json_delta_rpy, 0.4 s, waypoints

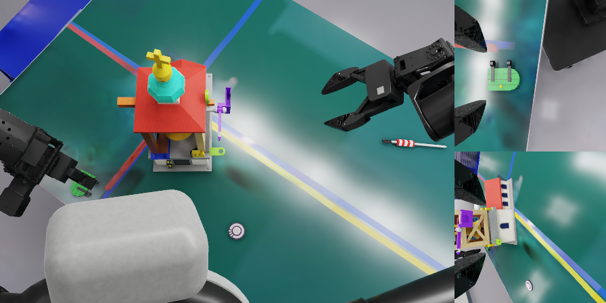R 458 -299 227, -10 69 -72, -99 -5 9, 71. L 311 270 64, 3 -4 -100, 42 91 -3, 71. Camera 78 -111 1114, 29 2 -96, 6 -100 0

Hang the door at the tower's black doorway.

{"right": {"position": {"x": 0.2, "y": 0.0, "z": 0.1}, "rotation": {"roll": 0.0, "pitch": -0.1, "yaw": -0.1}}, "left": {"position": {"x": -2.1, "y": 5.8, "z": -53.4}, "rotation": {"roll": 2.1, "pitch": 1.9, "yaw": 1.6}}}
